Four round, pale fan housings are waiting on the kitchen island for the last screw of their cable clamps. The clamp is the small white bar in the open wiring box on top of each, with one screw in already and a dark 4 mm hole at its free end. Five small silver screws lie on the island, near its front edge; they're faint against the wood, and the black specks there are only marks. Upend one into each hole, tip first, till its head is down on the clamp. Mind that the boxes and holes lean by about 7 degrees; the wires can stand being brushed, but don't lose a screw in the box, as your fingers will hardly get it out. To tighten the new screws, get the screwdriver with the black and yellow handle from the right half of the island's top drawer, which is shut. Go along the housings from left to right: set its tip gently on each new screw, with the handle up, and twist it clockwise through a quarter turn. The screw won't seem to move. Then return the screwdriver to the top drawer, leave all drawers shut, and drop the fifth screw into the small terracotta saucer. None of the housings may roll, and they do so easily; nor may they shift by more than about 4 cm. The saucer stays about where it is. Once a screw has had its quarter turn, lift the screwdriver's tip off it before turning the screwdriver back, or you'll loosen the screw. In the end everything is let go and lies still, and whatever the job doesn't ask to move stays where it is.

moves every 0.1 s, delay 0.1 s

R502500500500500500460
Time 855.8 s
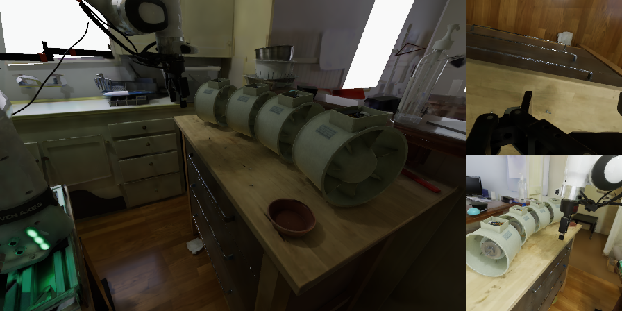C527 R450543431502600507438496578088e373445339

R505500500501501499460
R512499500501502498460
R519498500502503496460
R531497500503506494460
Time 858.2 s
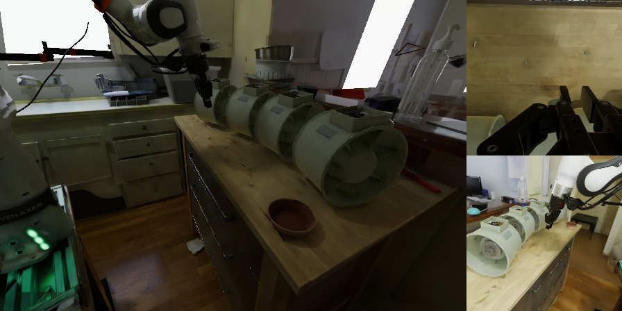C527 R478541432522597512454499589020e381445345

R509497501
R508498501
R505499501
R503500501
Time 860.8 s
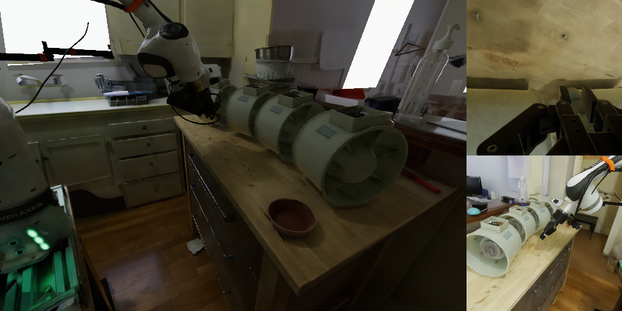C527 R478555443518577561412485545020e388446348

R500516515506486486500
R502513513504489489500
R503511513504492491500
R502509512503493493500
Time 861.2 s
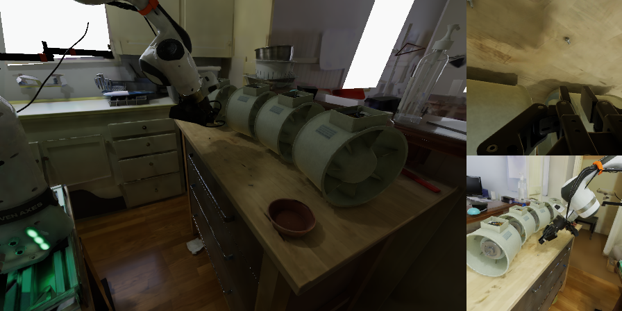C527 R478560445519572566406495533020e390447352

R501508512504494495500
R500507511503495496500
R500507510503496497500
R500507509503497497500
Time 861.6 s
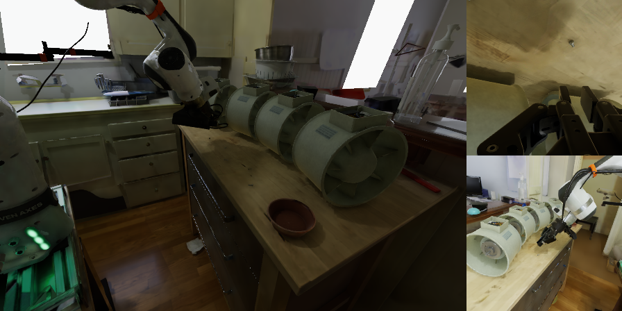C527 R478563447520570568404499529020e392448355

R500506508503497498500
R500503506502498498500
R500501505
R500498505
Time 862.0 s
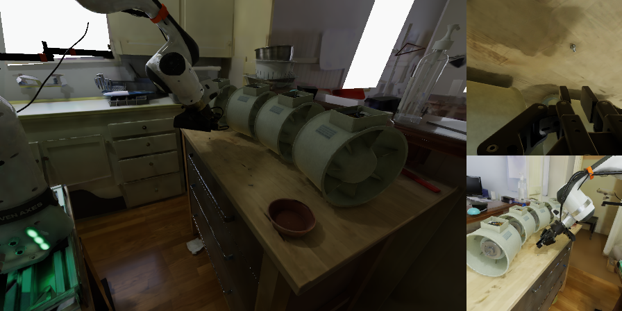C527 R478565448520570569404500527020e393449356

R499498505
R499498505
R499498504
R499499503
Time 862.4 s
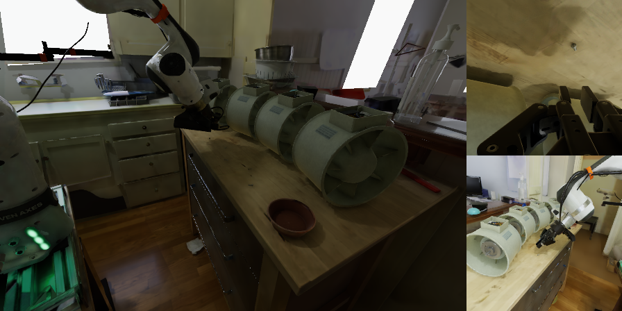C527 R478565449520569569404500527020e393449357

R499499502
hold
hold
hold
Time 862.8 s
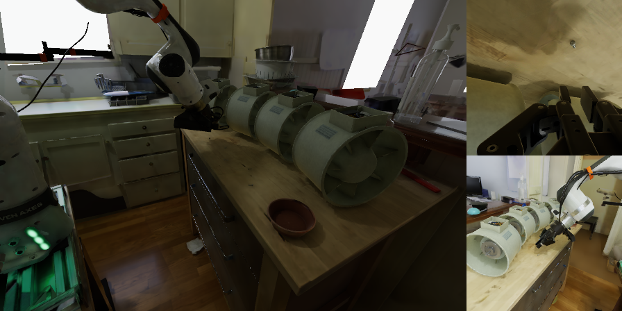C527 R478564449520568570404501527020e393449357

hold
R499509499e504502504
R498529496e511506514
R497547493e518511522
R498551491e520512524
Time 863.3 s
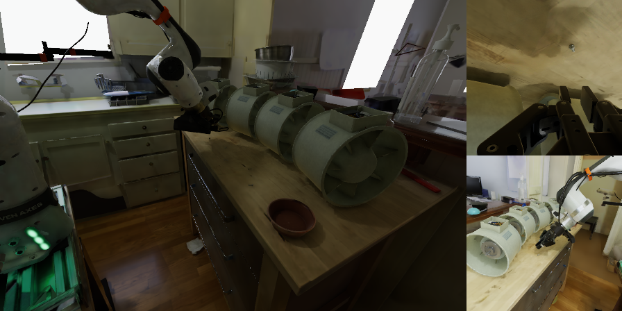C527 R477567449520568571404501527020e394449358

R501538492e516510518
R504520494
R505505498
R503502498e503501501
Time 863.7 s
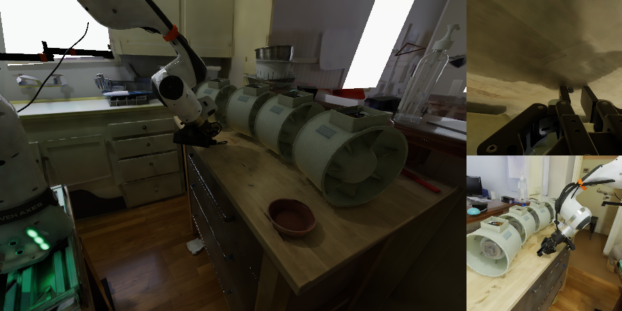C527 R476578448519568570404500526020e398452363

R502503499
R502502498
R501502498
R501502498
R501502498
R501502498
R501502498
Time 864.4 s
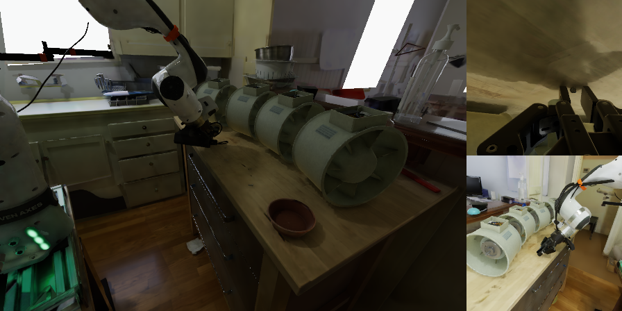C527 R477578448520568571404501526020e398452363

R500502498
R500502498
R500502498
R500502498
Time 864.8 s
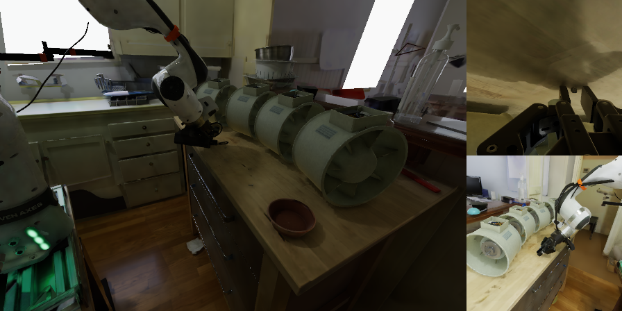C527 R477578448520568571404500527020e399452363

R500502498500500500480
R500502498500500500480
R499501498500500500482
R499501498499500500492
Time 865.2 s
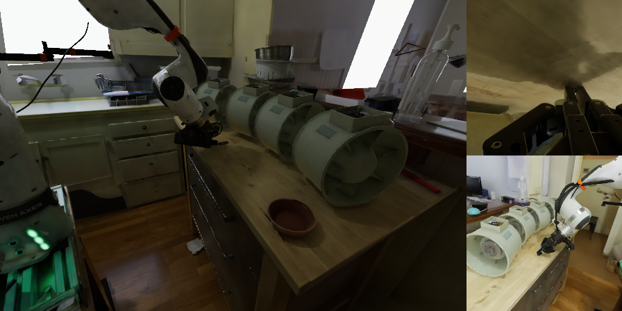C527 R477578448520568571404500526007e399452363

R498501498
R498501499
R498501499
R498501499
R498501499
R498500499
R498501499
R498501499
R498501499
R498501499
R498500499
R498501499
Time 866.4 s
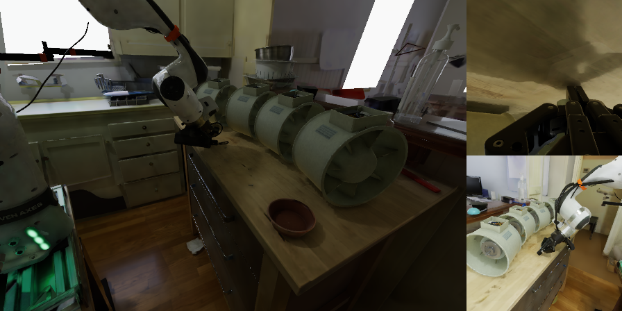C527 R477578447520568571404501527005e399452363

R498501499
R498501499
R498501499
R498501499
R498501499
R498501499
R498501499
R498501499
R498496499
R498491499
R497479500501502503496
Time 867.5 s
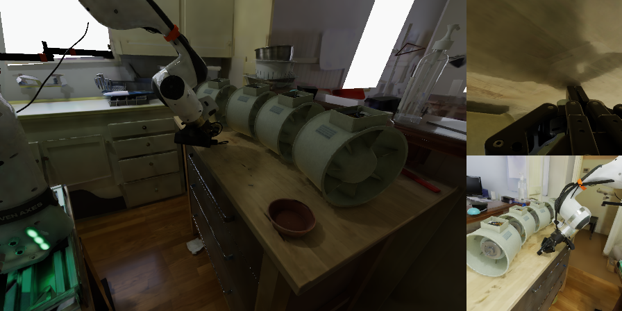C527 R477578447520569570404501526005e398452363

R497468501502504504496
R496451504503507507496
R496436508504510509496
R495428510505514512496
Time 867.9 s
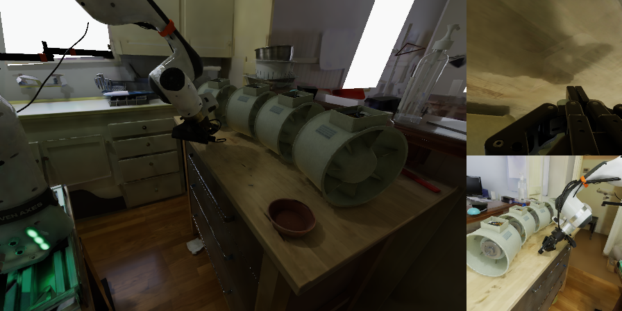C527 R476574446518572567405496530005e396450360

R492427511506517514496
R491431510506518516496
R490436508506519518496
R492441507505519519496
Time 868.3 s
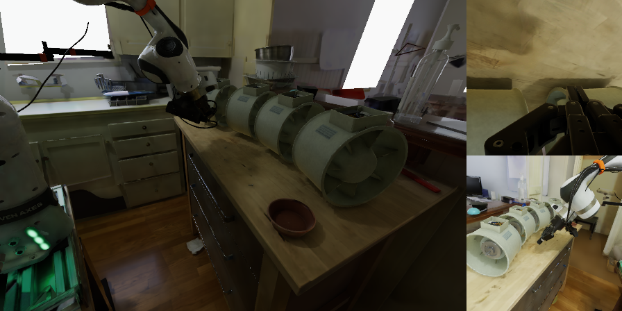C527 R475556450519574565413482545005e389447351

R494444506505520519496
R495447506505520519496
R496449506505519520496
R498451506505519521496
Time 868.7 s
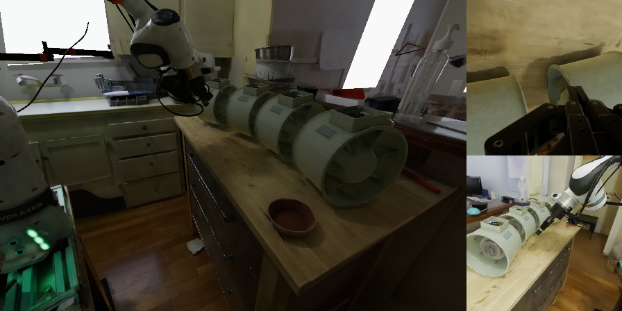C527 R473542453519575563428467561005e384445344

R500451506505518522496
R503452508505518522496
R505453509504518522496
R506455510504518521496
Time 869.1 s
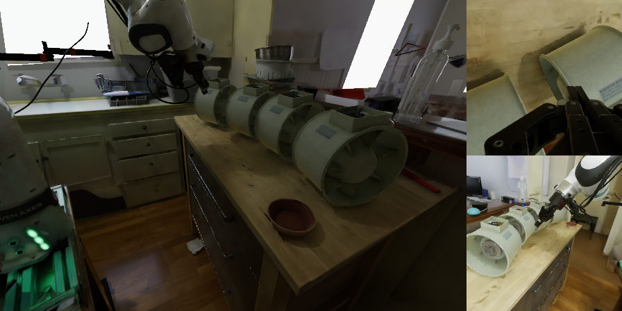C527 R472530455517576562450453572005e380445341

R507456511503518521496
R508458512503518521496
R509459512503518521496
R511461513503518522496
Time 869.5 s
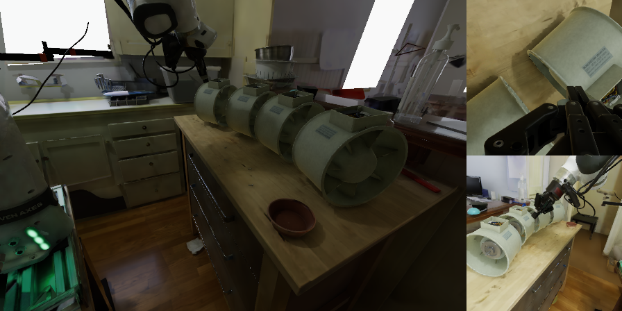C527 R473519458515577561475443578005e379445341

R513464514502518522496
R515467516502518522496
R517469517502518521496
R518471519502518521496
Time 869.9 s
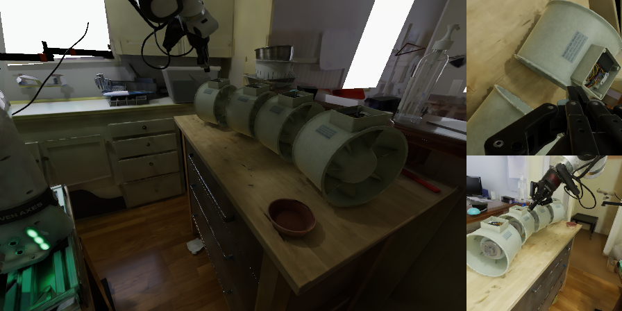C527 R475510462513578561502438578005e380445343

R519472519502518521496
R520473520502518521496
R521474520501518521496
R521476520501518521496
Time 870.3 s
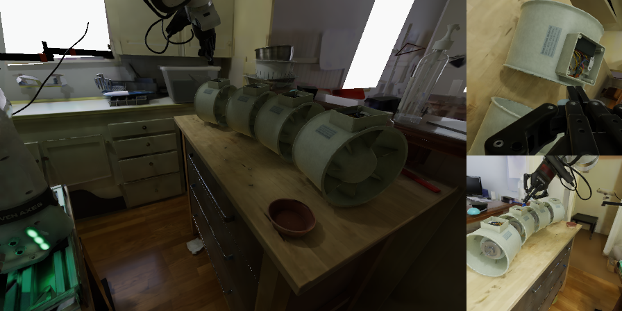C527 R479504467510578561529439574005e384446347

R522478521501518521496
R522481522501518520496
R522484522500518520496
R522487523500518520496
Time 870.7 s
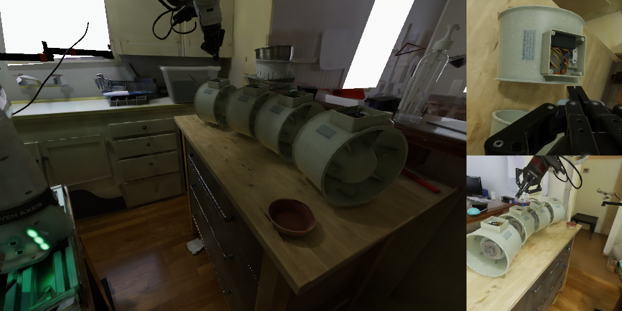C527 R483500473509579560554445564005e390447352

R522490524500518521496
R522495524499518521496
R521499525499517520496
R517505526498517520496
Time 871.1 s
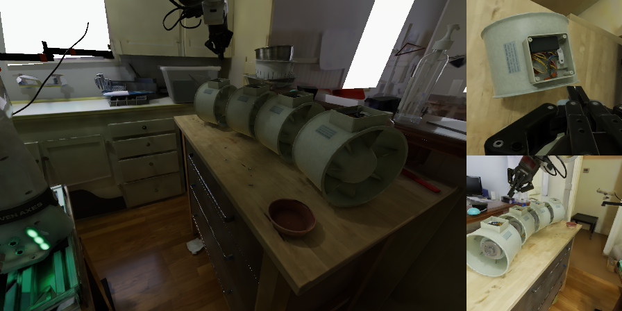C527 R488500480506580559574457551005e397450359

R513510526498516521496
R508516525498514520496
R504517522498512517496
R502515518498509514496
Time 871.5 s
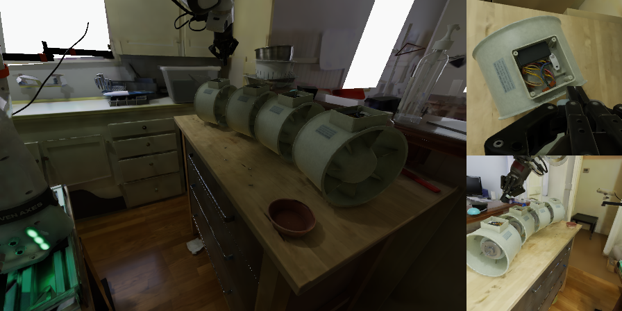C527 R491506487502582557589472537005e403454365

R500511514499506511496
R500506510499504509496
R500502507500503508496
R501499505500502507496
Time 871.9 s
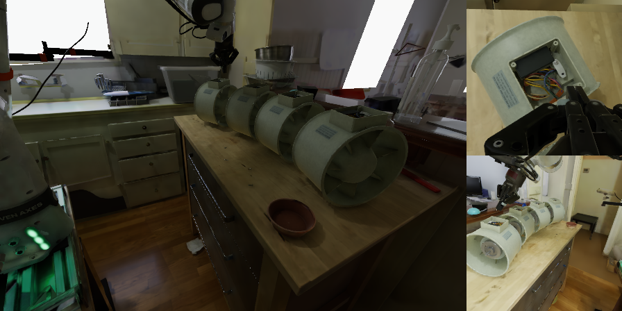C527 R490513491499583555593481531005e406457369

R501498504500502506496
R501496503501501505496
R501496504501500505496
R501497504501500504496
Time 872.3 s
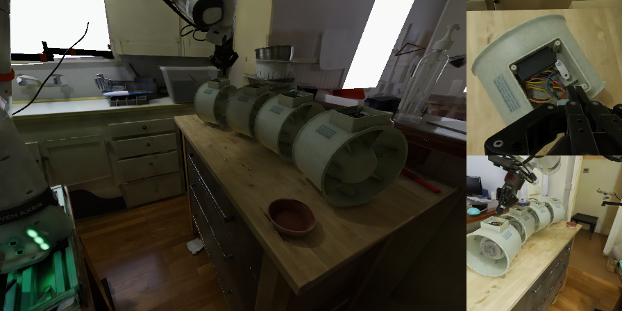C527 R490516492498584554594483529005e407458370

R501497505501500504496
R501495504501500504496
R502493503502500504496
R503491502502500503496
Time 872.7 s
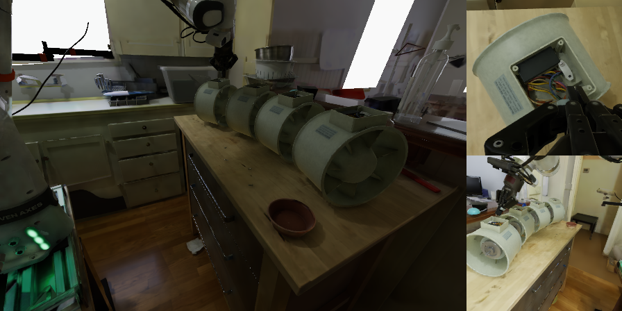C527 R489518492497584554595485529005e407458371

R504490502502500503496
R503490502502500503496
R503490502502500503496
R502491502502500503496
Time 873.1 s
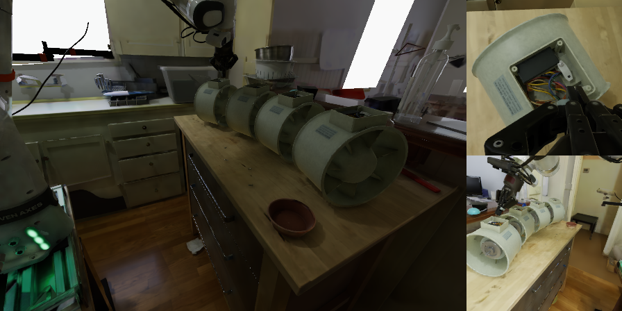C527 R489517493497584554595485528005e407458371

R501494501
R500497501
hold
hold
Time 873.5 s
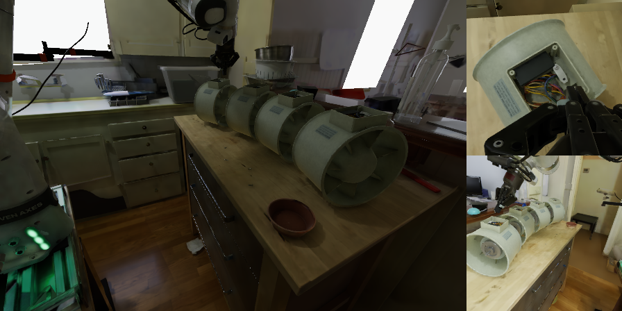C527 R490515493496583556595487527005e408459371

hold
hold
hold
hold
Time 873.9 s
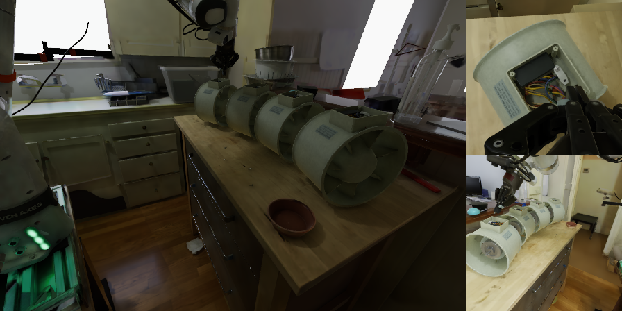C527 R490516493495583556595487528005e408459372

hold
R498506503e500501502
R494516512e501504507
R493522516e502506509
R495519514e502505508
R500512510
R503505505
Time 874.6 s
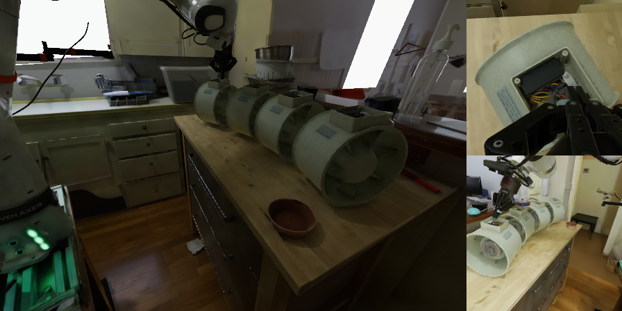C527 R487521496493584554595489530005e409460374

R504500502
R504498502
R504498502
R503499501
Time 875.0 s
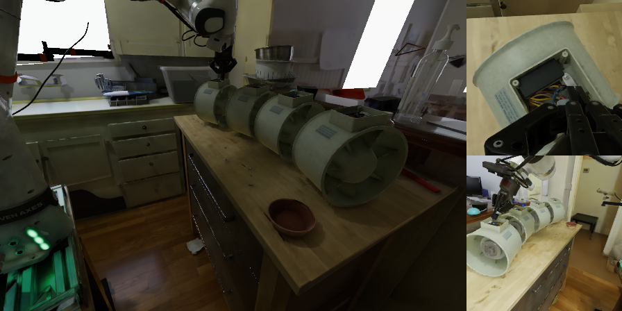C527 R488521497494583555595488529005e409461374

hold
hold
R498502499
R498502499
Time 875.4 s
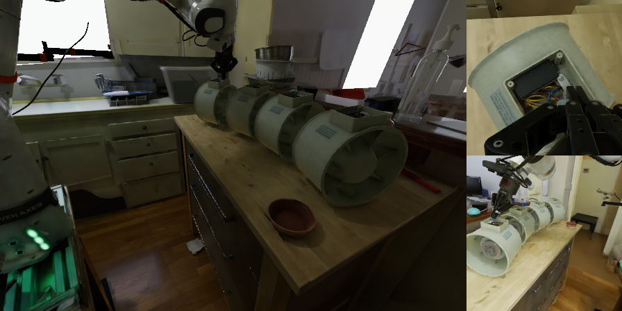C527 R489521498495583556595487528005e409461374

R498502499
R498501499
hold
hold
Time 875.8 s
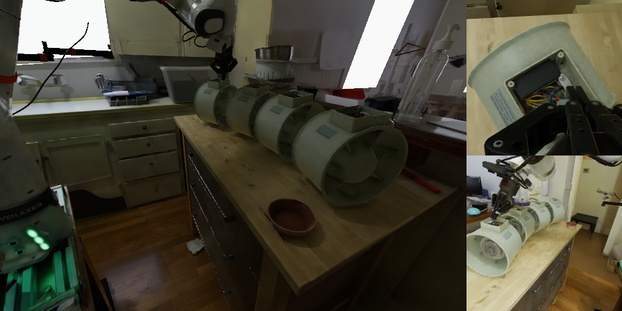C527 R488521498495583556595487528005e409461374

hold
R499499499
hold
R500500499
R500501499
R500502499
R500502499
R499502499
R499502499
R499501499
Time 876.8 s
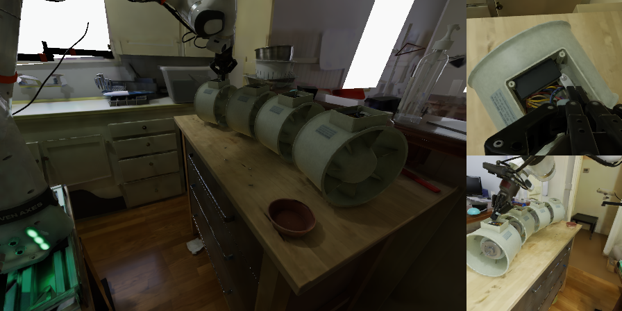C527 R488522498495583556595487528005e409461374

R499501499
R498502499
R498502499
R498503499
R498503499
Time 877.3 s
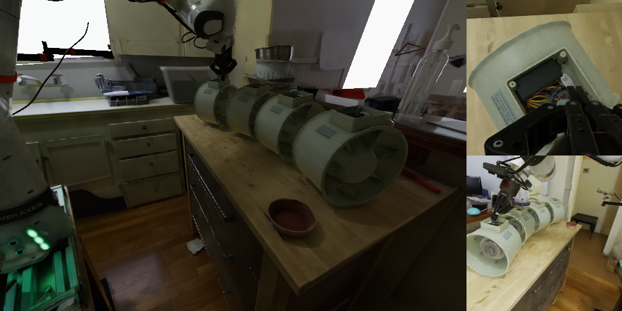C527 R488522498495583556595487528005e409461374

R499503499
R499503499
R499503500
R499501500500500501496
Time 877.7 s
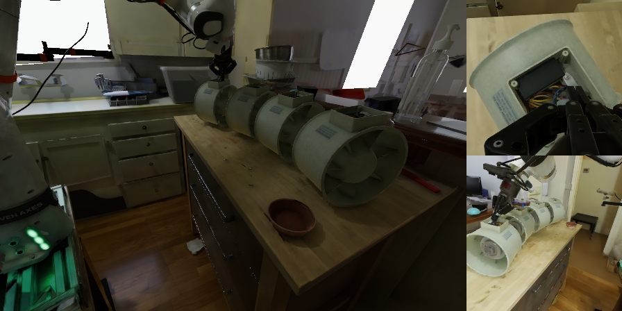C527 R487523497495583556595487528005e408460374

R499500500499499503496
R500500500499499506496
R500500500499499509496
R501500501498498513496
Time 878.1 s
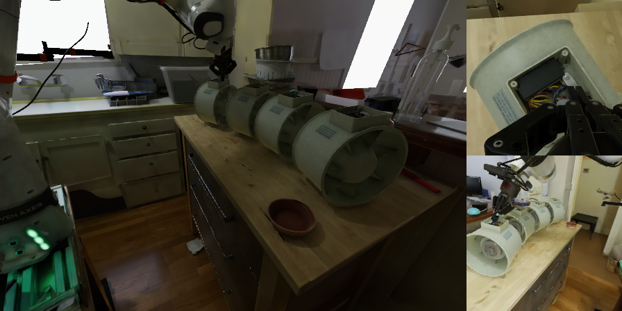C527 R487523497494583556596489527005e409461374

R503500503498498516496
R506500506498498516496
R508500508499498516496
R508501509499498512496
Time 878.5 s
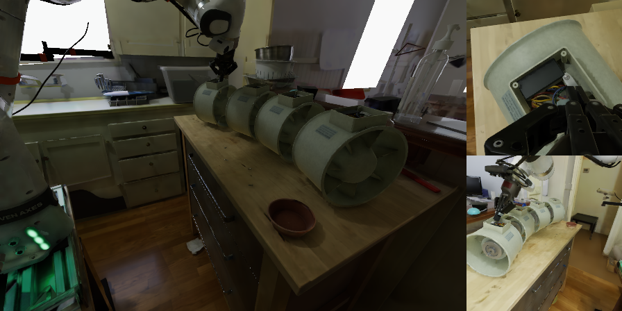C527 R486523495482582555596502529005e412463375

R507501508499499507496
R506501508499499504496
R505500506499499503496
R504500505498499502496
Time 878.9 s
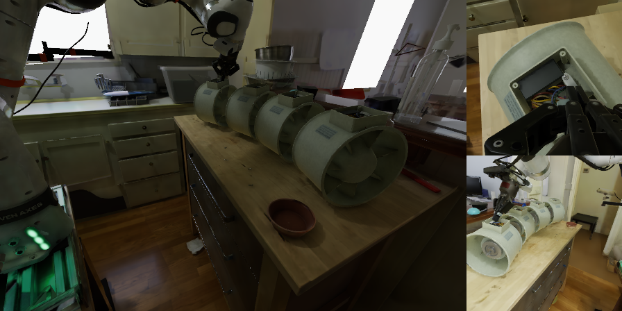C527 R487523496476580555595508529005e416466377

R503500504
R503500505
R503500504
R502500503
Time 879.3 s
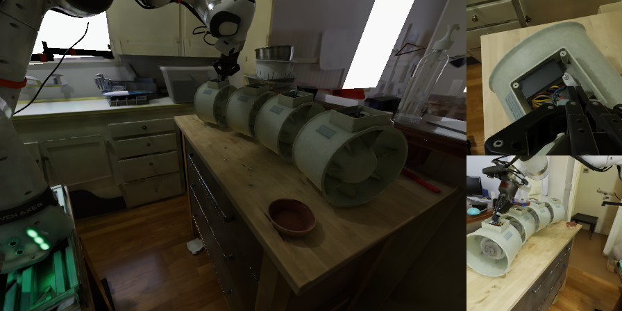C527 R487523497474580554595511530005e418468378

hold
hold
hold
hold
